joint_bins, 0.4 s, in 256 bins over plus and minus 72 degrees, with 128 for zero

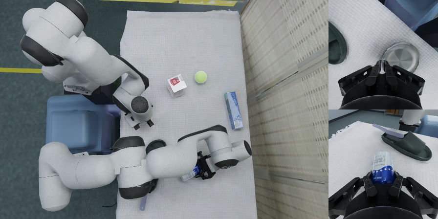R joints 7 58 -1 -68 -13 83 119, 570 -249 34, -64 -31 -71, -44 90 0, 63. L joints -26 8 -8 -156 3 164 63, 324 20 37, -1 0 -100, -58 82 0, 9. Camera 426 -173 1243, 0 19 -98, 100 -1 -1

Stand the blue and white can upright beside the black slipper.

114 87 143 81 141 144 89 68 130 125 126 127 126 126 129 121
